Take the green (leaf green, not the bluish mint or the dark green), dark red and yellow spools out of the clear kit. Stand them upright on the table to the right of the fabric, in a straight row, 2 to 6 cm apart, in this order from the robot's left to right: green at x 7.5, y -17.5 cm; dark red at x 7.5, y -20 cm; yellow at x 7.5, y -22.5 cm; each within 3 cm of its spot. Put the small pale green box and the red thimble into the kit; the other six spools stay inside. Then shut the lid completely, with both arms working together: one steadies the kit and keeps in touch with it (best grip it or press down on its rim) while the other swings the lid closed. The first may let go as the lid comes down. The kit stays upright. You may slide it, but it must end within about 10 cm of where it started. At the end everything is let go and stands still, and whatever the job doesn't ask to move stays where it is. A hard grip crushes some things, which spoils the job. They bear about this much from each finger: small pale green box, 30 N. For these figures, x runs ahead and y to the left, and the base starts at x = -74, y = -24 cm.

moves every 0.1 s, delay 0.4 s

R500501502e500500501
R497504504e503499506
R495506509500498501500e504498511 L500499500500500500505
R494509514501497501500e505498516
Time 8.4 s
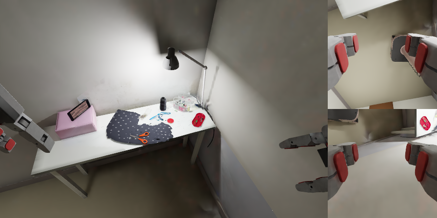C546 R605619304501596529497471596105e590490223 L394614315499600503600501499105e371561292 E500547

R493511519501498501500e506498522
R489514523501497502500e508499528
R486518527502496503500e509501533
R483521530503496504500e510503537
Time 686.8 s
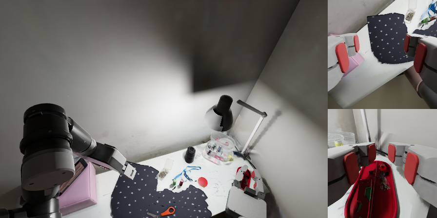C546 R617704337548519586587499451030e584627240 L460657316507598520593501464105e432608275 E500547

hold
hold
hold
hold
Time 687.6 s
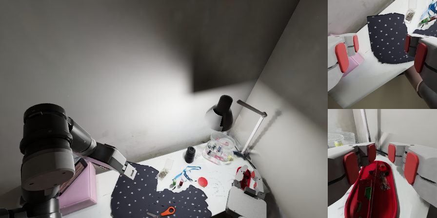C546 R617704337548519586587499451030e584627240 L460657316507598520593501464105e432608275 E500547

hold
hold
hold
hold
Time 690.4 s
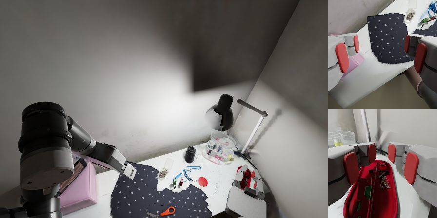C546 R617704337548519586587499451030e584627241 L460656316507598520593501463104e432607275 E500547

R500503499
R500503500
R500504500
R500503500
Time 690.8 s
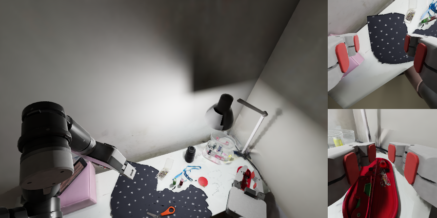C546 R617705337547519586587501451030e584627241 L460656316507598520593501463105e432607275 E500547

R500503500
R501503500
R501503500
R500503499
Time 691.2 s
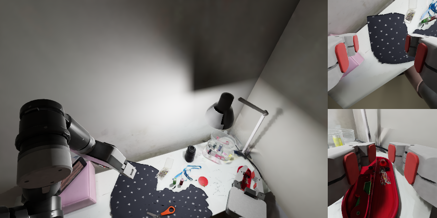C546 R613704335548519586587501451030e579627239 L456654315507598520593501463105e429606274 E500547

R499504500
R500502500
hold
hold
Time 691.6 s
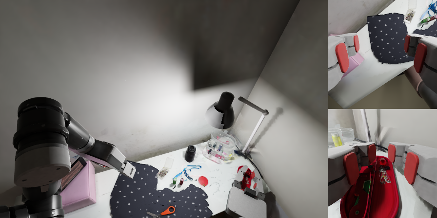C546 R613704335548519586587501451030e579627239 L456653315507598520593501463104e430605275 E500547

hold
hold
hold
hold
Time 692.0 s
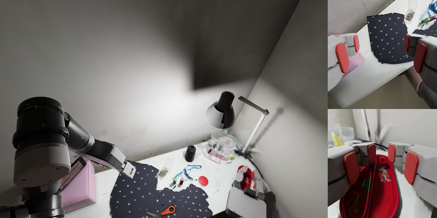C546 R613704335548519586587501451030e579627239 L456653315508598520593501463105e430605275 E500547

hold
hold
hold
hold
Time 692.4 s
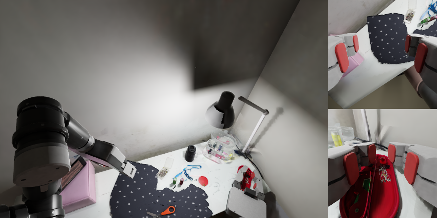C546 R613704335548519586587501451030e579627239 L456653315508598520593500463105e430605275 E500547

hold
hold
hold
hold
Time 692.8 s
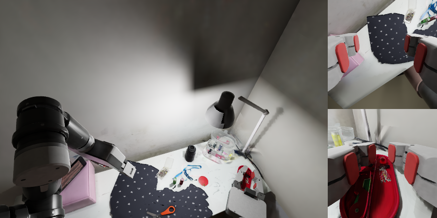C546 R613704335548519586587501451030e579627239 L456653315508598520593500463104e430605275 E500547

hold
hold
hold
hold
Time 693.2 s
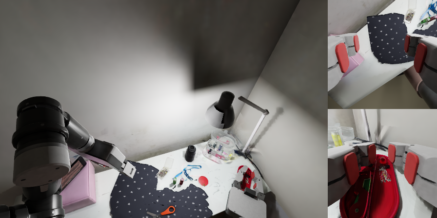C546 R613704335548519586587501451030e579627239 L456653315508598520593500463105e430605275 E500547

hold
hold
hold
hold
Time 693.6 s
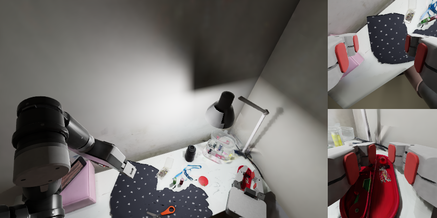C546 R613704335548519586587501451030e579627239 L456653315508598520593500463105e430605275 E500547

hold
hold
hold
hold
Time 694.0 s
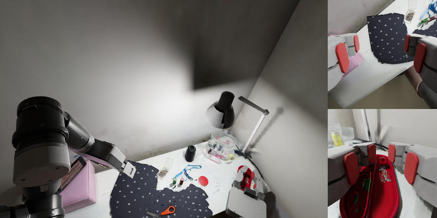C546 R613704335548519586587501451030e579627239 L456653315508598520593500463104e430605275 E500547

hold
hold
hold
hold
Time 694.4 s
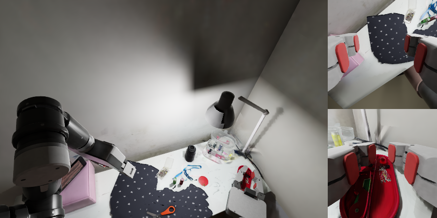C546 R613704335548519586587501451030e579627239 L456653315508598520593500463105e430605275 E500547

hold
hold
hold
hold
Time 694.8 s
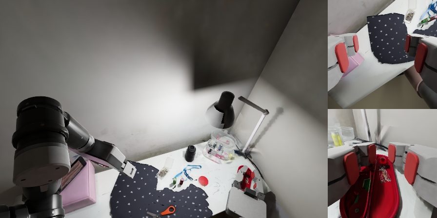C546 R613704335548519586587501451030e579627239 L456653315508598520593500463105e430605275 E500547

hold
hold
hold
hold
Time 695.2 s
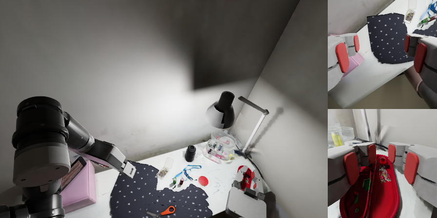C546 R613704335548519586587501451030e579627239 L456653315508598520593500463104e430605275 E500547

hold
hold
hold
hold
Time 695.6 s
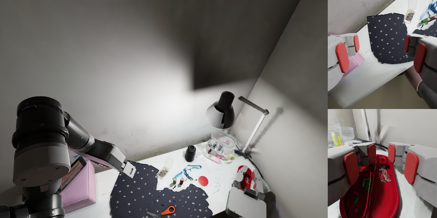C546 R613704335548519586587501451030e579627239 L456653315508598520593500463105e430605275 E500547

hold
hold
hold
hold
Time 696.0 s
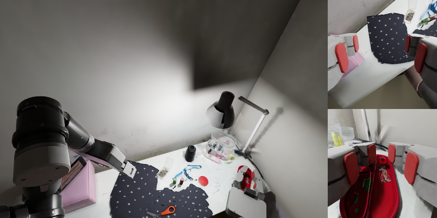C546 R613704335548519586587501451030e579627239 L456653315508598520593500463105e430605275 E500547

hold
hold
hold
hold
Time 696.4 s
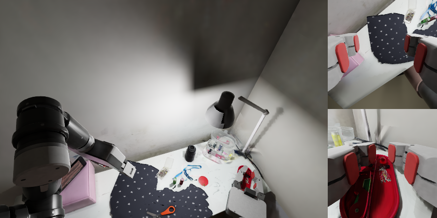C546 R613704335548519586587501451030e579627239 L456653315508598520593500463105e430605275 E500547

hold
hold
hold
hold
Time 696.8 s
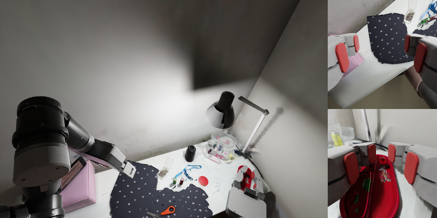C546 R613704335548519586587501451030e579627239 L456653315508598520593500463105e430605275 E500547

hold
hold
hold
R499501501500500500495
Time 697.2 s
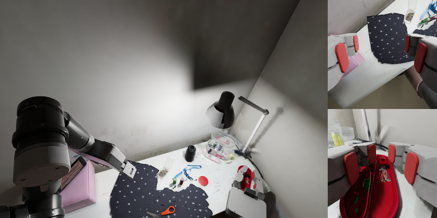C546 R613704335548519586587501451030e579627239 L456653315508598520593500463105e430605275 E500547

R499501501500500500495
R499501501
R499502501
R498503501
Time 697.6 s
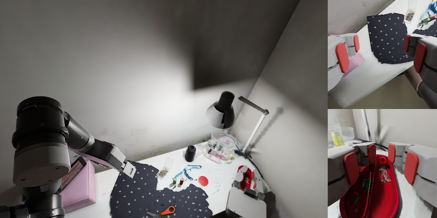C546 R613704335548519586587501451028e579627239 L456653315508598520593500463104e430605275 E500547

R499502501
hold
hold
hold
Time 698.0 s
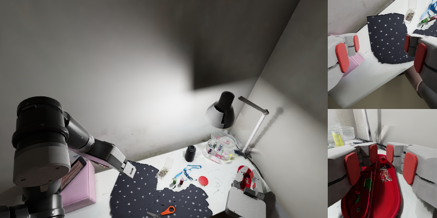C546 R613704335548519586587501451024e579627240 L456653315508598520593500463105e430605275 E500547

hold
hold
hold
hold
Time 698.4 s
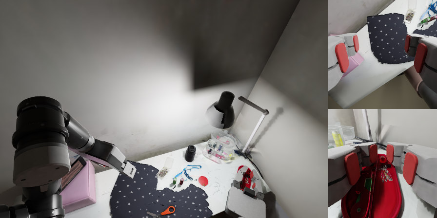C546 R613704335548520586587501451025e578627240 L456653315508598520593500463105e430605275 E500547

hold
hold
hold
hold
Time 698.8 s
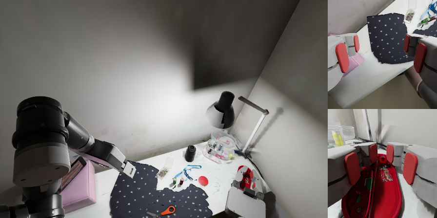C546 R613704335548520586587501451025e578627240 L456653315508598520593500463104e430605275 E500547

hold
hold
hold
hold
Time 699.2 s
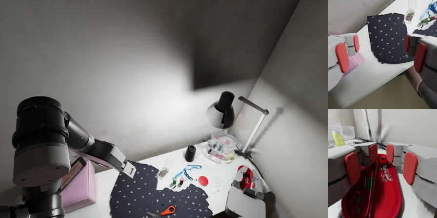C546 R613704335548520586587501451025e578627240 L456653315508598520593500463105e430605275 E500547

hold
hold
hold
hold
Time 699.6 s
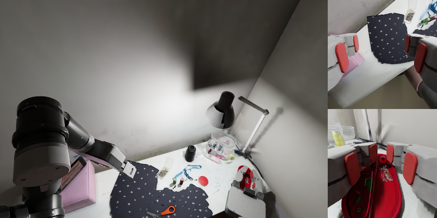C546 R613704335548520586587501451025e578627240 L456653315508598520593500463105e430605275 E500547

hold
hold
hold
hold
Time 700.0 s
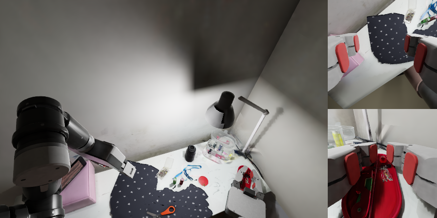C546 R613704335548520586587501451025e578627240 L456653315508598520593500463104e430605275 E500547

hold
hold
hold
hold
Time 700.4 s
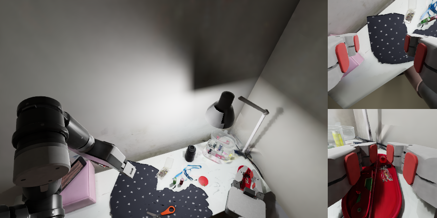C546 R613704335548520586587501451025e578627240 L456653315508598520593500463105e430605275 E500547

hold
hold
hold
hold
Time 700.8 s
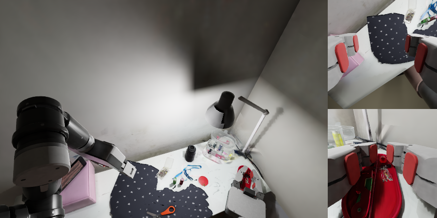C546 R613704335548520586587501451025e578627240 L456653315508598520593500463105e430605275 E500547

hold
hold
hold
hold
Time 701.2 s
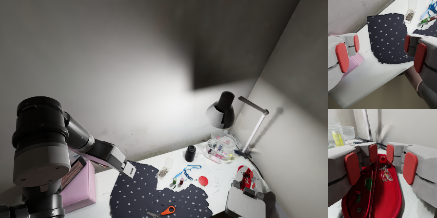C546 R613704335548520586587501451025e578627240 L456653315508598520593500463104e430605275 E500547

hold
hold
hold
hold
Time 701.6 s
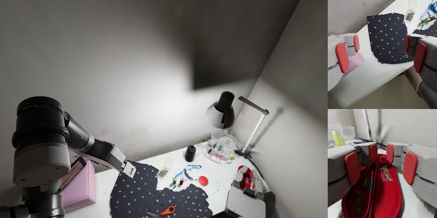C546 R613704335548520586587501451025e578627240 L456653315508598520593500463105e430605275 E500547

hold
hold
hold
hold
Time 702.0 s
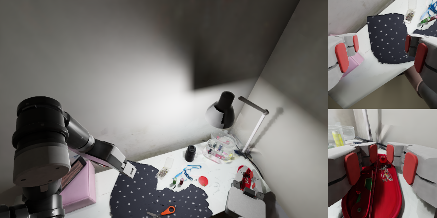C546 R613704335548520586587501451025e578627240 L456653315508598520593500463105e430605275 E500547

hold
hold
hold
hold
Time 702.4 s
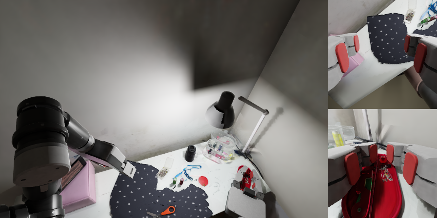C546 R613704335548520586587501451025e578627240 L456653315508598520593500463104e430605275 E500547

hold
hold
hold
hold
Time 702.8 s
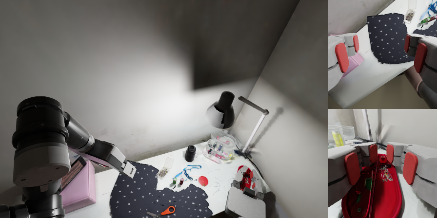C546 R613704335548520586587501451025e578627240 L456653315508598520593500463106e430605275 E500547

hold
hold
hold
hold
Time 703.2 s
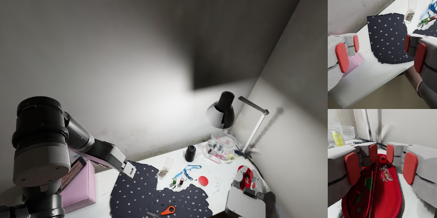C546 R613704335548520586587501451025e578627240 L456653315508598520593500463105e430605275 E500547

hold
hold
R499501500
R499502501
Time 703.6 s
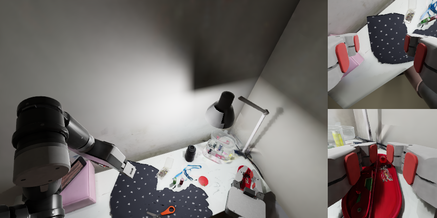C546 R613704335548520586587501451025e578627240 L456653315508598520593500463105e430605275 E500547

R499502501
hold
hold
hold
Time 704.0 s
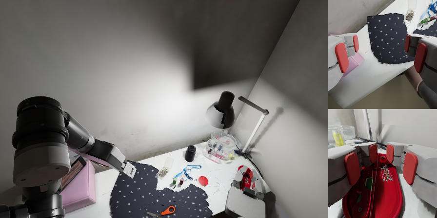C546 R612705336548520586587501451025e578627240 L456652315508598520593500463106e430605275 E500547

hold
hold
hold
hold
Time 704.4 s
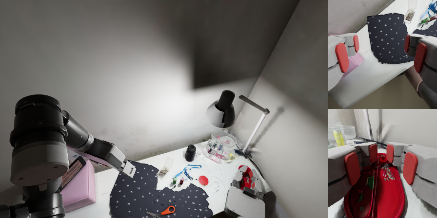C547 R611704334548519586587501451025e576626239 L455651314508598520593500463104e429604274 E500547

hold
hold
hold
hold
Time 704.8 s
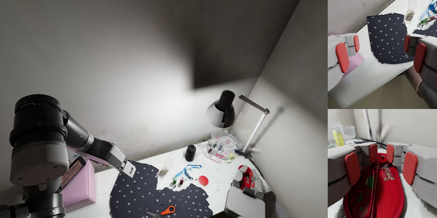C547 R611704334548519585587501451025e576626239 L455651314508598520593500463105e429604274 E500547

hold
hold
hold
hold
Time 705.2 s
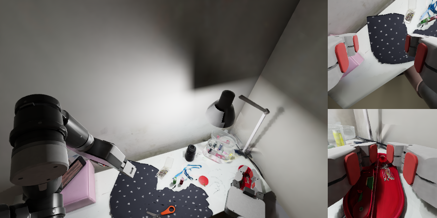C547 R611704334548519585587501451025e576626239 L455651314508598520593500463106e429604274 E500547

hold
hold
hold
hold
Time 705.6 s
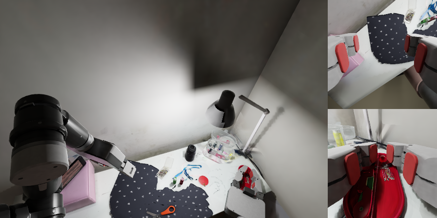C547 R611704334548519585587501451025e576626239 L455651314508598520593500463104e429604274 E500547

hold
hold
hold
hold
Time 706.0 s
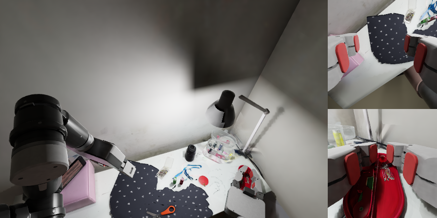C547 R611704334548519585587501451025e576626239 L455651314508598520593500463105e429604274 E500547

hold
hold
hold
hold
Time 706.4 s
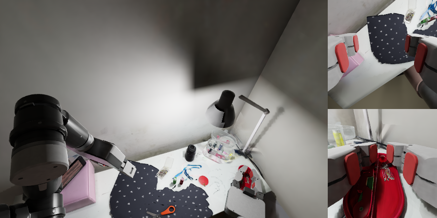C547 R611704334548519585587501451025e576626239 L455651314508598520593500463106e429604274 E500547

hold
hold
hold
hold
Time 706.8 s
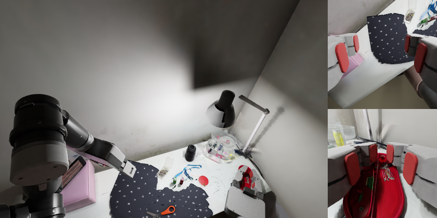C547 R611704334548519585587501451025e576626239 L455651314508598520593500463105e429604274 E500547

hold
hold
hold
hold
